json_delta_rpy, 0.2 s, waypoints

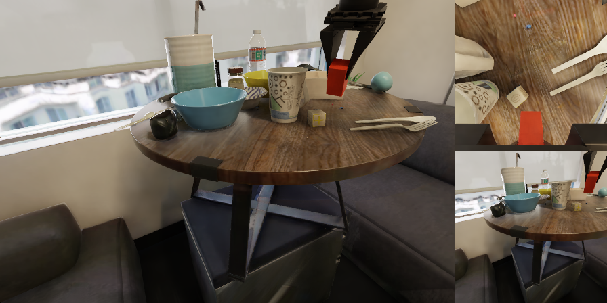R 436 98 119, 14 -17 -97, -95 -31 -9, 25. Camera 207 493 189, 74 -48 -47, -57 -82 -6

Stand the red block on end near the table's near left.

{"arm": {"position": {"x": -13.4, "y": 43.8, "z": -14.5}, "rotation": {"roll": 11.2, "pitch": 7.9, "yaw": -9.7}, "grip": 0.00}}
